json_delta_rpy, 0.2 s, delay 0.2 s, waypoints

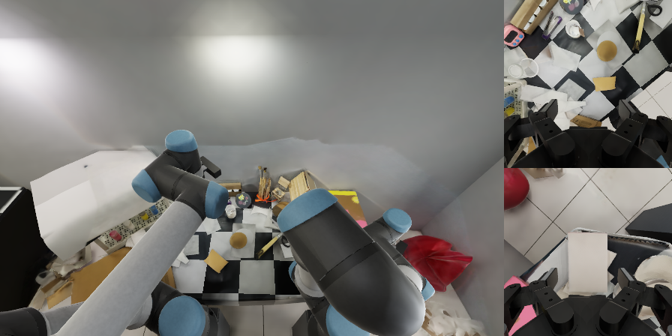R 252 -414 57, 0 0 -100, -71 71 0, 85. L 328 219 301, -3 0 -100, -68 -73 3, 85. Camera -102 21 962, 68 2 -74, 2 -100 -1

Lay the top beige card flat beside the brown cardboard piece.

{"right": {"position": {"x": -1.2, "y": -0.1, "z": -11.9}, "rotation": {"roll": 0.0, "pitch": -0.1, "yaw": -0.1}, "grip": 0.92}, "left": {"position": {"x": -0.1, "y": 0.0, "z": -0.2}}}
